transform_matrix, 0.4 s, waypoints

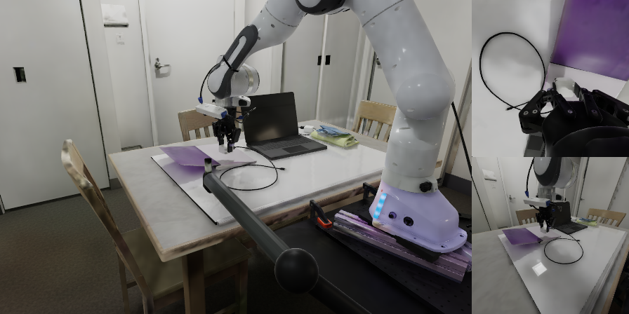R 613 186 76, 2 3 -100, 97 24 2, 46. Camera -405 734 494, 80 -47 -37, -50 -86 0
matrix: -0.236 0.972 0.016 0.613 0.971 0.236 0.025 0.186 0.021 0.022 -1.000 0.076; gripper: 0.046

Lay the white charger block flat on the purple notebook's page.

matrix: -0.250 0.968 -0.004 0.666 0.968 0.250 0.001 0.190 0.002 -0.004 -1.000 0.054; gripper: 0.007
